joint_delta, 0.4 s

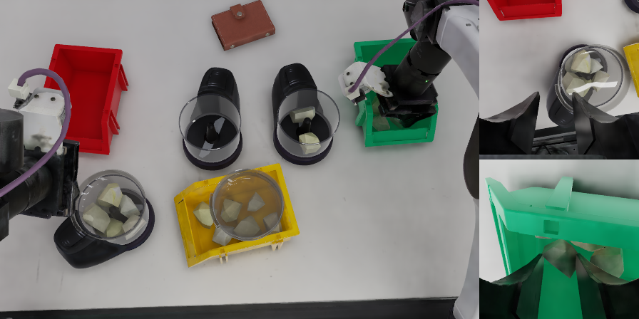R joints 3 133 107 -75 -14 -98, 409 -274 25, -17 23 -96, 98 18 -13, 39. L joints -11 55 52 -49 0 -1, 230 263 172, 57 -10 -81, -18 -98 0, 40. Camera -1 13 868, 36 0 -93, -1 -100 0

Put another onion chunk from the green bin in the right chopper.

R515427502490498500496 L500500500500500500501
